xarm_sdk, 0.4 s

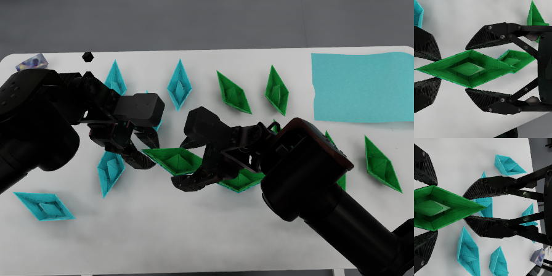R 431 71 113, 15 69 -71, 97 -22 -1, 68. L 442 122 128, -8 -39 -92, -98 21 0, 25. Camera 152 1 857, 42 1 -91, 1 -100 0
right.set_servo_cartesian([431.0, 71.1, 113.3, -179.4, -44.8, 76.6])
right.set_gripper_position(608)
left.set_servo_cartesian([441.6, 121.8, 127.7, -179.7, -23.4, -102.3])
left.set_gripper_position(225)

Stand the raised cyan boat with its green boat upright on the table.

right.set_servo_cartesian([457.1, 51.4, 113.6, -179.5, -44.1, 80.3])
right.set_gripper_position(580)
left.set_servo_cartesian([442.0, 195.8, 129.4, -179.7, -23.2, -103.0])
left.set_gripper_position(347)
